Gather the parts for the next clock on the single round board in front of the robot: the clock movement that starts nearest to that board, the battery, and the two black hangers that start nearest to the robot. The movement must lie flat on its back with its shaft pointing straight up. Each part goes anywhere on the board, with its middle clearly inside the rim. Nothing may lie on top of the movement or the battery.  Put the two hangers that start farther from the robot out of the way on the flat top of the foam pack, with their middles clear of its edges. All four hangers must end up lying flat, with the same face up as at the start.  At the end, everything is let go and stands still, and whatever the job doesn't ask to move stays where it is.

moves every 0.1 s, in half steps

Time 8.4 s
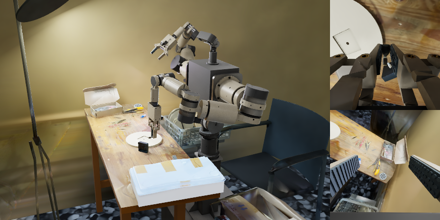C520 R474613825429564470438465571076e524608892 L479693670496600508544509411014e524621616

L494566581500548504490
L495556554501532503490
L498542533501520503490
L500526517499510502490
L501512503
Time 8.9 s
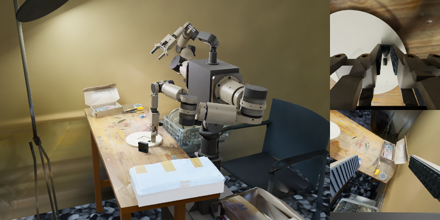C520 R474613825429564470438465571076e524608892 L478704680496599510523510403014e524628626

L500504500500500500514
L500502500500500500514
L500500500500500500512
hold
hold
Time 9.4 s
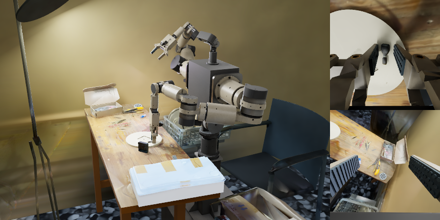C520 R474613825429564470438465571076e524608892 L478705680496599510523510403026e524628625

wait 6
L501494498
L501486498
L499464487501488498500
L499446474499478497500
L500442447499466497500
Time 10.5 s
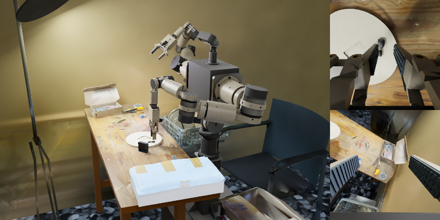C520 R474613825429564470438465571076e524608892 L478696675496600509535509407026e524623622

L502444426500454496500
L499462404500448496500
L501482387500446496500
L503494377498444495500
L503498375498442495500e525492415
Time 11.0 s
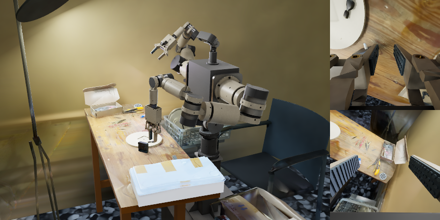C520 R474613825429564470438465571076e524608892 L479689650497600506573506432026e527619603

L501500375498442495500
L501500375498444495500
L503500375499444497500
L503500377499444497500
L503508377497442497500
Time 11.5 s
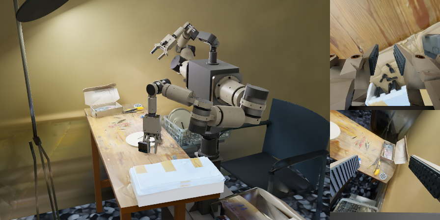C520 R474613825429564470438465571076e524608892 L480689616499600503598502480026e535619583

L503516382497442497500
L504526403497450497500
L502536424496456499500
L502534454498470499500
L503528475501482498500
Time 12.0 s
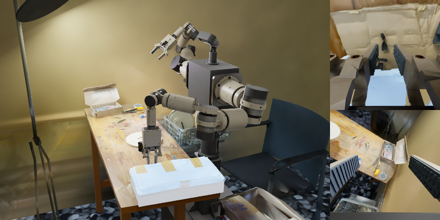C520 R474613825429564470438465571076e524608892 L480696593500600500597500523026e540623575

L502514490500492500500
L501504496
hold
hold
hold
L500508500
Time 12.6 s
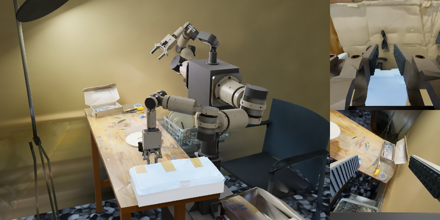C520 R474613825429564470438465571076e524608892 L480698592500600500596500526026e541624575

L498514499
L498522499500496500500
L501530498
L503530499501496498500
L501526498
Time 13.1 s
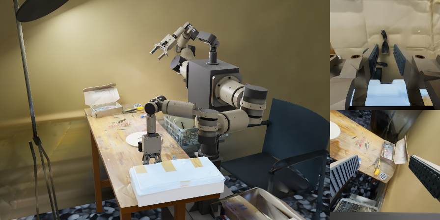C520 R474613825429564470438465571076e524608892 L480704592500600500596500529026e541627574

L500516500
L500508500
L500504500500500500474
L501502498500500500474
L501500498498500499484
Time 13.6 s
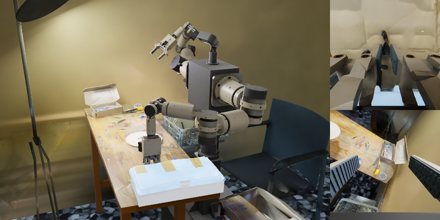C520 R474613825429564470438465571076e524608892 L480706592500600500596500529013e541628575

L500500500498500499488
L500500500500500500488
L500500500500500500488
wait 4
L501494503
L501486503
L499468519502494501490
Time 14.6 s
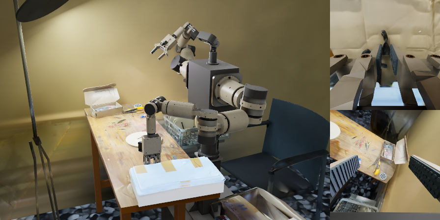C520 R474613825429564470438465571076e524608892 L480703593500600500595500530013e540627575

L499454536502488501490
L501442560501484503490
L501432579503480503490
L501442594504478501490
L502456603502478501490
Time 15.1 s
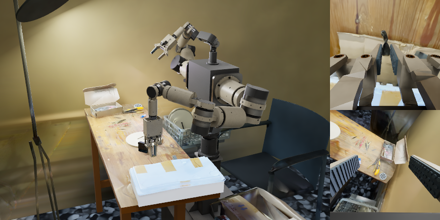C520 R474613825429564470438465571076e524608892 L481689613499600502588500548013e537618582

L502474610502478501490
L502488616504478501490
L503496618504478501490
L505498619504476500490
L505500619503478499490
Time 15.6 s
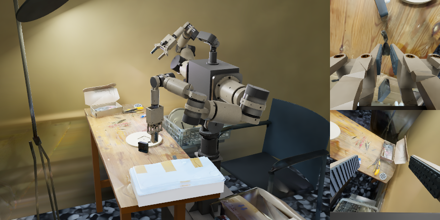C520 R474613825429564470438465571076e524608892 L482686644498600505574498567013e530614598

L503500618502478501490
L504506617504476501490
L505512615504476500490
L505530608503478499490
L505546602503478499490
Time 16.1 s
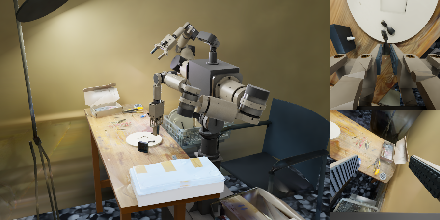C520 R474613825429564470438465571076e524608892 L482691675496600508557495582013e525614619

L506554583503480499490
L505560568503482499490
L502550546503488499490
L501538526
L500522511
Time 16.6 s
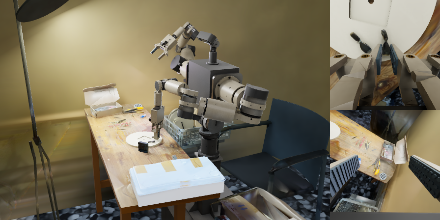C520 R474613825429564470438465571076e524608892 L483703689496599510547493588013e524621630

L501510503
L500504500500498500515
L500502500500498500515
L500500500500500500512
hold
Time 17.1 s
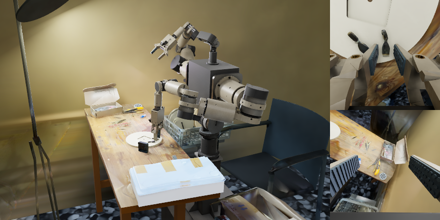C520 R474613825429564470438465571076e524608892 L483704689496599509547493588026e524622631

hold
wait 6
L501494498
L501486498500502500500
L496468492497520503540
L493454485492536504540
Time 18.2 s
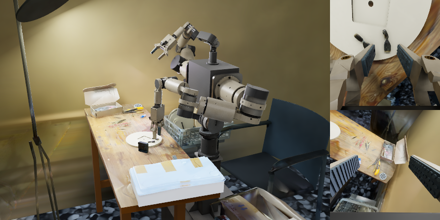C520 R474613825429564470438465571076e524608892 L483699687496600508556496582047e525619631

L484450473488556504538
L478448462485574505519
L472460449483582505507
L466476441480588501500
L465490434479588499500
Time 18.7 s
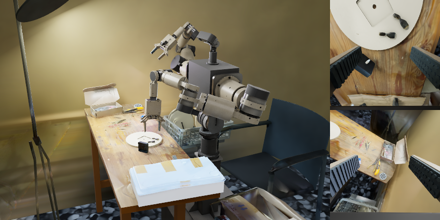C520 R474613825429564470438465571076e524608892 L475689674495600495598506519075e526616635

L462498429480588497500
L467500434482578496500
L471500445485566494500
L479500460489546496500
L487500478492526497500
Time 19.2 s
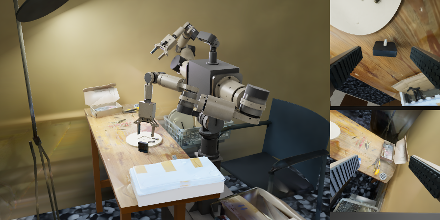C520 R474613825429564470438465571076e524608892 L468689659492599485591501458075e525617635

L495500490496512499500
Le501492498
hold
hold
hold
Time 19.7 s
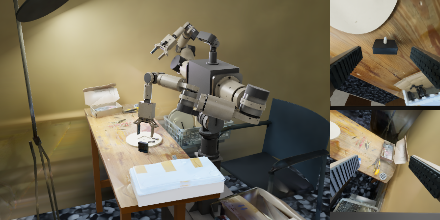C520 R474613825429564470438465571076e524608892 L468689659492598484590500456075e525617635

hold
L498508499
L499514497500502500500
L498524495500504500500
L496532494500504500500
L498534495
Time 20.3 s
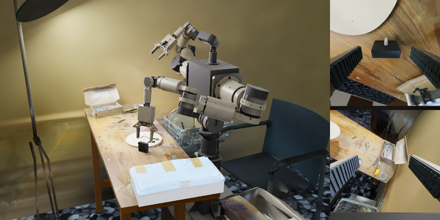C520 R474613825429564470438465571076e524608892 L467695658491598484588500453075e525619634

L498532493501502498500
L500522496
L499514497
L498506499500500500460
L500500500500500500460
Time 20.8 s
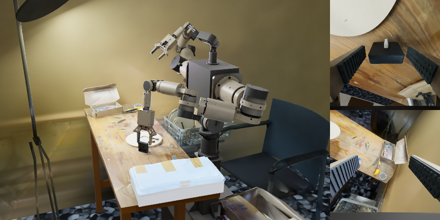C520 R474613825429564470438465571076e524608892 L466699657492599485588500453061e524622633

L500500500500500500460e500490496
L500500500500500500460
L501500498499500502460
L501500498500500500460
hold
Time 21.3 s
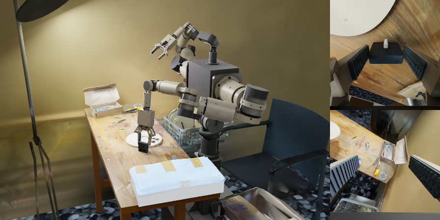C520 R474613825429564470438465571076e524608892 L467699657492599485588500453056e524621632

hold
hold
hold
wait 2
L499494502
L500488506
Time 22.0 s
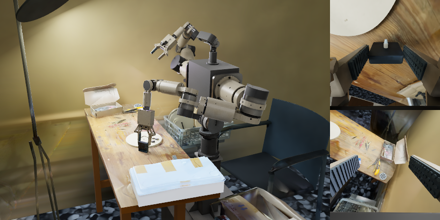C520 R474613825429564470438465571076e524608892 L467698657492599485588500453056e525620632

L496476516508492503490
L492468523515486506490
L483468534530472507490
L477470545543460505490
L471480555552450502490
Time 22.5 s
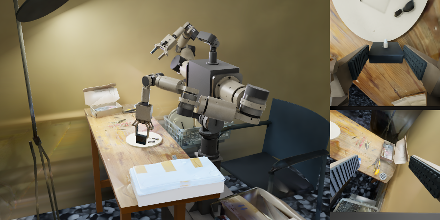C520 R474613825429564470438465571076e524608892 L462691667488599510597513480056e524618625

L466490562558444500490
L469500561560448494490
L470508559559450490490
L477518545547460489490
L485526529536472490490
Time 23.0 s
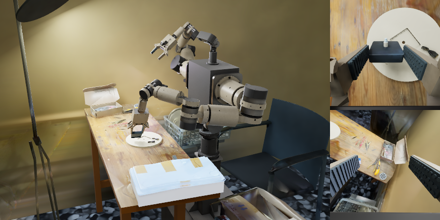C520 R474613825429564470438465571076e524608892 L454692682480584550595505530056e525628610

L493528512522484493490
L501530498510494497490
L504526489
L507524481
L508526479
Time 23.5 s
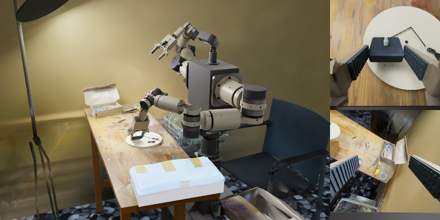C520 R474613825429564470438465571076e524608892 L454698681479580556594500535056e526634605

L508528479
L506524483
L505522487
L503516491
L502510494
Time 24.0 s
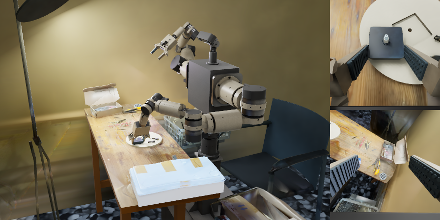C520 R474613825429564470438465571076e524608892 L456704677479581556594500535056e527638601

L501506498498500499516
L501502498498500499516
L501502498500500500514
hold
hold
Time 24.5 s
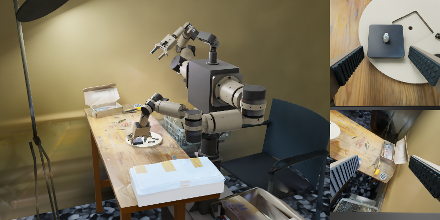C520 R474613825429564470438465571076e524608892 L456705677480581555594500535070e527638601

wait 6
L500492500
L501486498
L503474491
L505462487496500500500
L507460464483504505460
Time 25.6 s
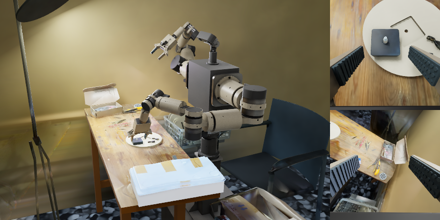C520 R474613825429564470438465571076e524608892 L457699674480583552594502534066e528633599

L510462444474506507460
L516474416459510508465
L520486394448514508484
L520494382443516509500
L522498378442516508500
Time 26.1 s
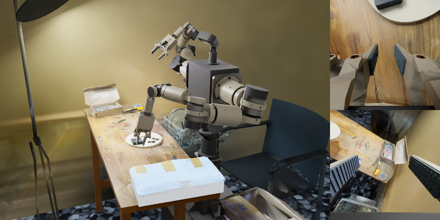C520 R474613825429564470438465571076e524608892 L462695647477596514596521516027e529618596

L522498376439516503500
L524498379441516499500
L524498377440518495500
L524498377439518492500
L523500381442516489500
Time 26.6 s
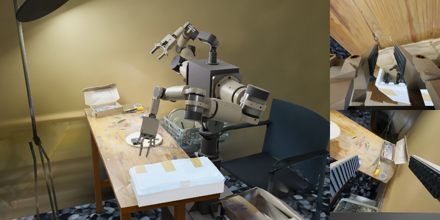C520 R474613825429564470438465571076e524608892 L469694613478590462598518487027e529611598

L524502383443514487500
L521508403449512488500
L515514425460508487500
L511516453473506492500
L506516477484504496500
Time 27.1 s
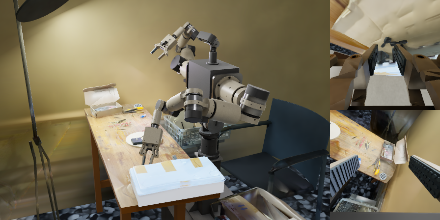C520 R474613825429564470438465571076e524608892 L473697592481572433597501474027e527614603

L502508490492500497500
hold
hold
hold
hold
L500504496
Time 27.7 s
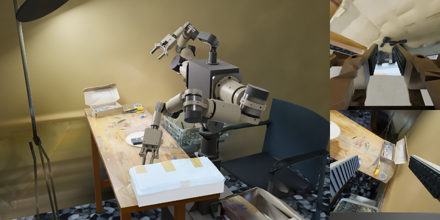C520 R474613825429564470438465571076e524608892 L473698591482571431597500475027e527615604

L499510491
L495518483500496500500
L495522479
L497522480500496500500
L496522482
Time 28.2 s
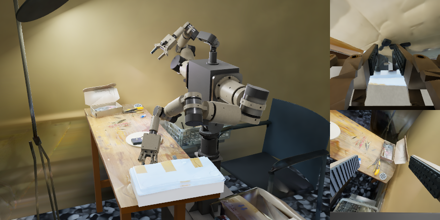C520 R474613825429564470438465571076e524608892 L472703587484571431597500477027e526618603

L497514490
L500508496
L499504497500500500473
L500500500500500500473
L500500500500500500484
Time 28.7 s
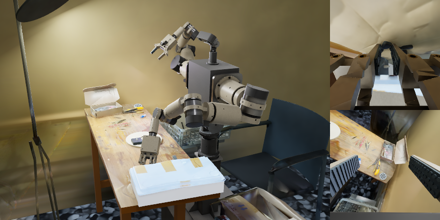C520 R474613825429564470438465571076e524608892 L472704586484571431597500478017e526620602

L500500500500500500484
L500500500500500500484
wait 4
L500496506
L498492512
L497478520
L497466526
L497444525
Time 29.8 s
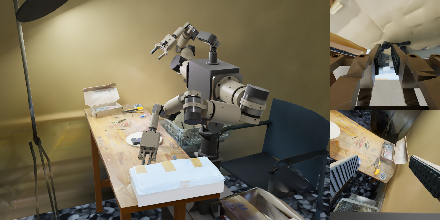C520 R474613825429564470438465571076e524608892 L472700590484571431597500478017e526617605

L498426518
L500422500
L506422485
L512444462
L518464440
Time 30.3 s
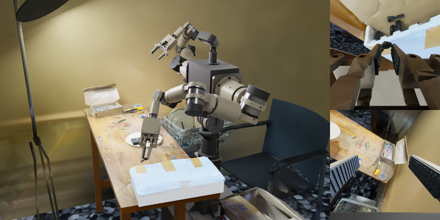C520 R474613825429564470438465571076e524608892 L474681586484571431597500477017e530606600

L522492429
L523514427
L519524447
L512526466
L506520483
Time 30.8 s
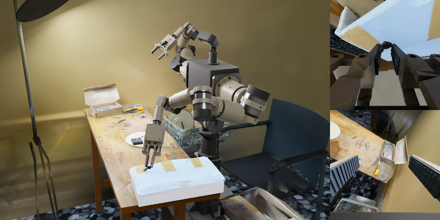C520 R474613825429564470438465571076e524608892 L478684572484571431597500477017e535606588

L504512495
L500506500500500500514
L500502500500500500511
L500500500500500500508
hold
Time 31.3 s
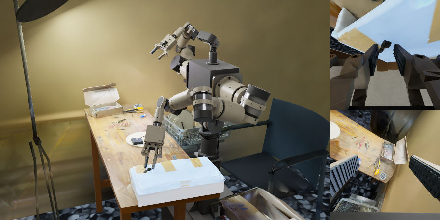C520 R474613825429564470438465571076e524608892 L478685572484571431597500477026e535607588

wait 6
L500494504
L501488509
L494484534498494499474
L490480556497490501474
L484488571495488502485
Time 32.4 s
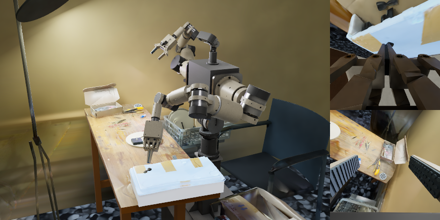C520 R474613825429564470438465571076e524608892 L477682580488569429599500483000e531607596

L481498580494486500500
L487526557494486500500
L496550528493486502500
L504562500494488500500
L507564481496492499500
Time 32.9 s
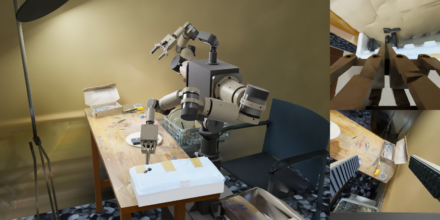C520 R474613825429564470438465571076e524608892 L475692589497565424600500496000e525617613

L506548483
L506530489497496501500
L502512494
hold
hold
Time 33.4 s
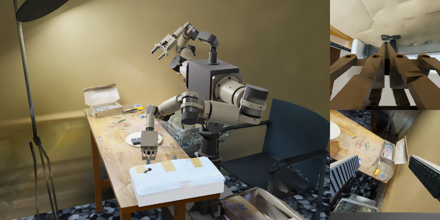C520 R474613825429564470438465571076e524608892 L476697587498564423600500498000e524621614

hold
L501502496
L500504494498502499500
L499508487494502500500
L499512480491502501500
L499514478489502500500
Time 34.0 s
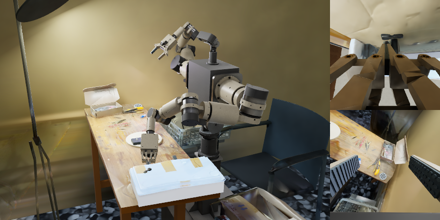C520 R474613825429564470438465571076e524608892 L475699583497560420600500496000e524623613

L500516477487504500500
L501516481491504501500
L502514484494502500500
L500512489
L500510496
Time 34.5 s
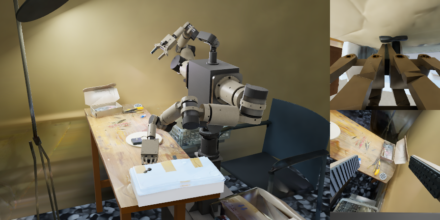C520 R474613825429564470438465571076e524608892 L475703579495555416600500494000e523627614

L501506498
L501504498
hold
hold
hold
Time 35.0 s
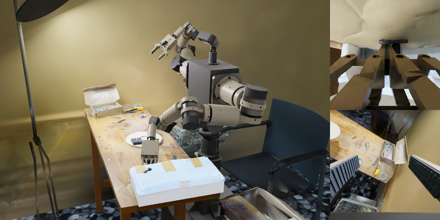C520 R474613825429564470438465571076e524608892 L476704579495554416600500494000e523628614

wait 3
L501500503
L502500507
L502500518
L503500527
L507500539
L509500546
